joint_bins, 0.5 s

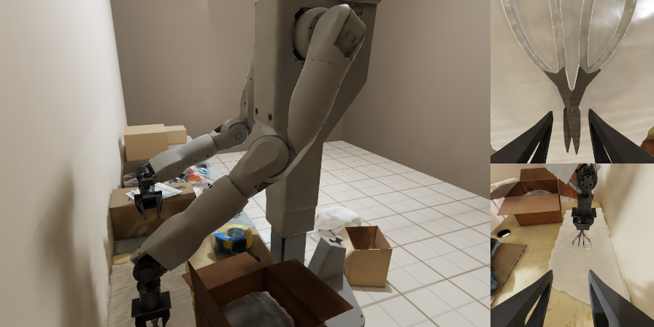R joints -16 -7 11 56 14 15 78, 564 -27 195, -1 92 -38, 100 1 -1, 45. L joints 35 18 -48 -27 -45 3 53, 603 303 15, 0 6 -100, -100 5 0, 44. Torso joints -30. Base. Camera 594 981 745, -34 -87 -34, -93 37 0

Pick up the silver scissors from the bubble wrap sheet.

128 128 128 128 128 128 128 131 129 127 127 132 128 126 126 0 128 128 128 128
